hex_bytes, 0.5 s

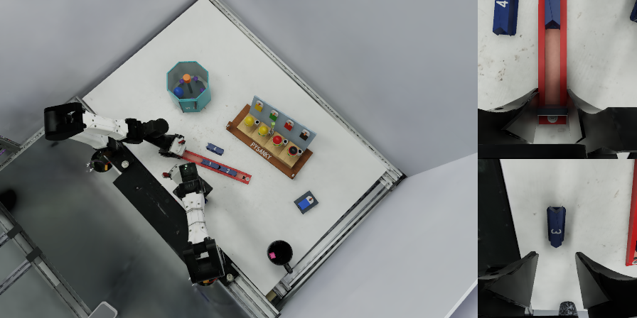R -153 1420 170, -13 98 12, 67 0 74, 54. L -238 1467 357, 71 64 -28, -37 0 -93, 40. Camera 1487, 0 98 22, 100 0 0

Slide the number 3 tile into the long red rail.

7FF7F98EB8017FF804650800800800800800800FFF
